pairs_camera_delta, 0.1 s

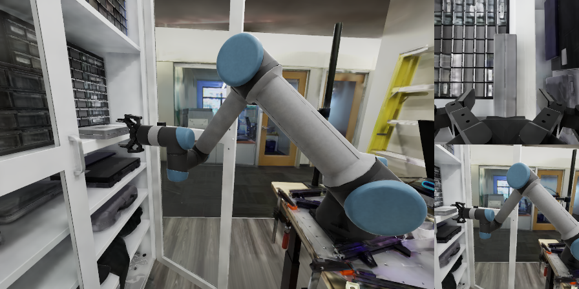R -379 -45 638, -96 -9 26, -3 98 21, 85. Camera 371, 4 -98 -21

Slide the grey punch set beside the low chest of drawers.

position x=+14 y=-14 z=+4 rotation rx=-0.7 ry=-0.2 rz=-3.0 grip=+1
